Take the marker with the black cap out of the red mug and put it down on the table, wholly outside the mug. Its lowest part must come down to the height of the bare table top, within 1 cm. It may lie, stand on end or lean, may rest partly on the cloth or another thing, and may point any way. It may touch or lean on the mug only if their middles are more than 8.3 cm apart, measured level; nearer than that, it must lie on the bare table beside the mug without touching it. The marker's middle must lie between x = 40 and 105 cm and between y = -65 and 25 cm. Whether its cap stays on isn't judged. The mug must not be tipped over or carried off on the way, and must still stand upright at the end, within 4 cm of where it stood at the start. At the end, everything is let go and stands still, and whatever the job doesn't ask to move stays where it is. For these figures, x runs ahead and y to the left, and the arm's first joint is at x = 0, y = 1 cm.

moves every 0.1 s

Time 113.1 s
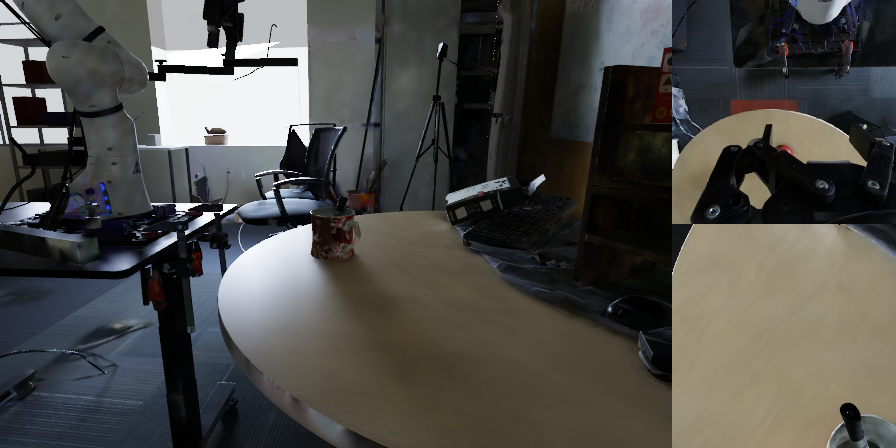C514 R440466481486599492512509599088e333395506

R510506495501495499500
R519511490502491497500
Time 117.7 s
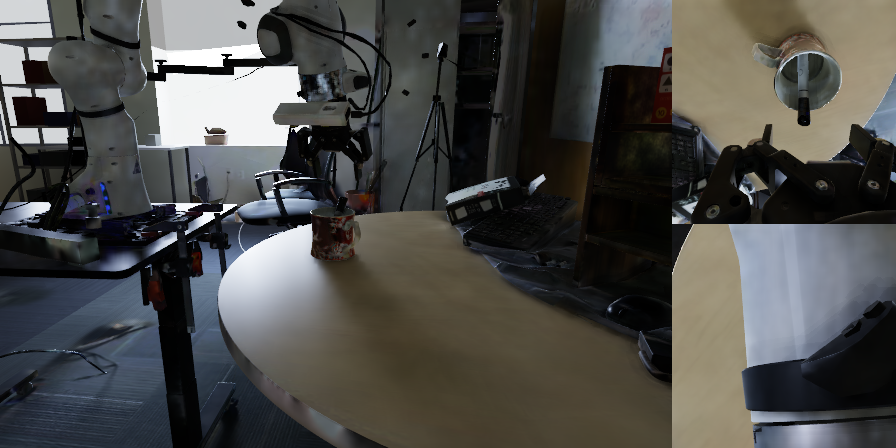C514 R502528462514594531409500542088e408400491

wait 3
R501513503
R503525506500501500500
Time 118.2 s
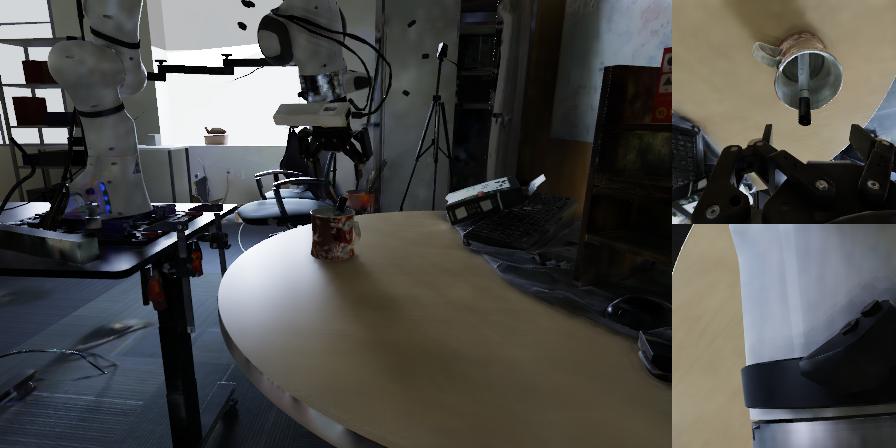C514 R503529462514594531409500542088e409401491

R503532508500501500476
R502534509499501501476
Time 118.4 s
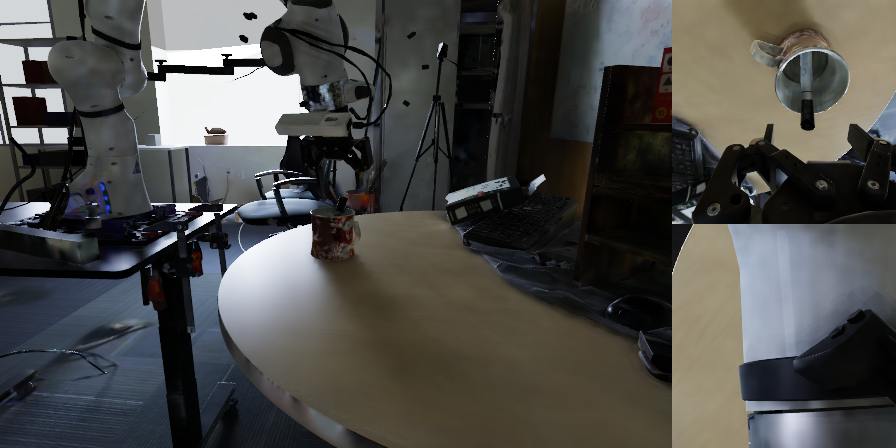C514 R504534464515594531410500543080e411402491

R501527507499500501471
R501518505500500500482
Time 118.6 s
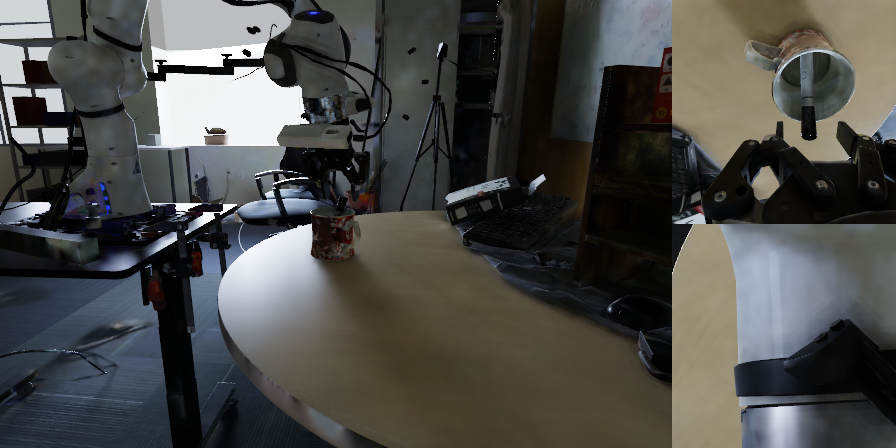C514 R504538465514594530410499543064e413404492

R501508502500500500490
R501502500
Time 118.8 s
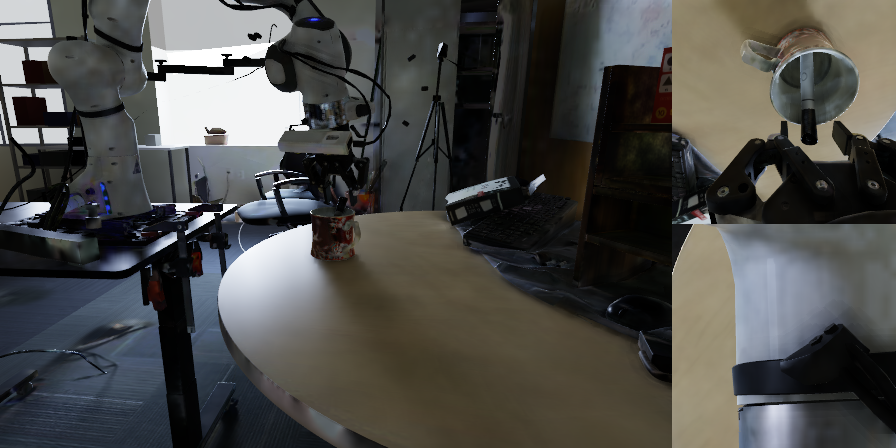C514 R504541465514594530410499543055e415405492

R501500499500500500460
R501500500500500500460
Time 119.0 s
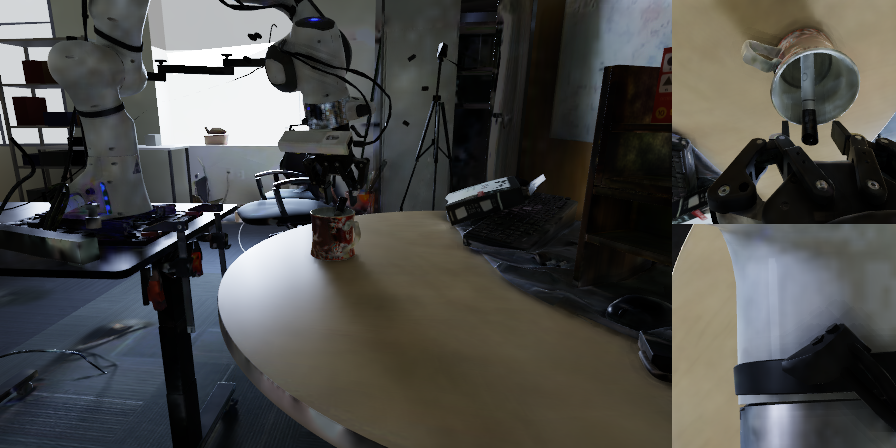C514 R504540465514594530410499543053e415405492

R501500500500500500460
R500500500500500500460
